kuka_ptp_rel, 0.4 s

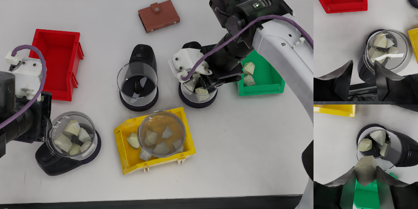R joints 24 111 103 -77 -23 -88, 340 -116 152, -8 39 -92, 92 37 7, 36. L joints -11 55 52 -49 0 -1, 230 263 172, 57 -10 -81, -18 -98 0, 40. Camera -1 13 868, 36 0 -93, -1 -100 0

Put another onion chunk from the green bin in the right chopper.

R: PTP_REL {A1 -0.05, A2 0.07, A3 0.25, A4 -0.21, A5 0.00, A6 -0.05}
R: GRIP(31.4)
L: GRIP(39.8)
